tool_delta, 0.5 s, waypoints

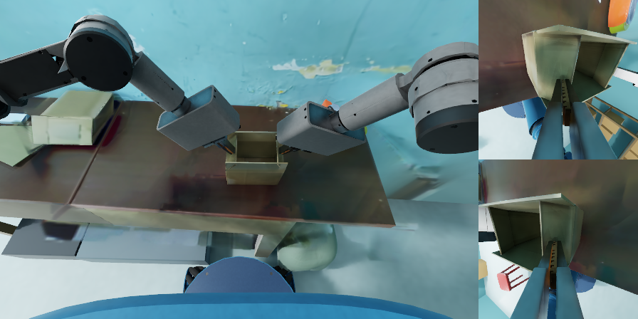R 105 394 280, -43 87 25, 90 43 6, 0. L -22 392 282, 53 85 1, 85 -53 0, 0. Base. Head 0 57. Camera 545, 0 84 54, 100 0 0

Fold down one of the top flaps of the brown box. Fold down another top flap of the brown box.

R498492514 L503505515500500500500 B500500500
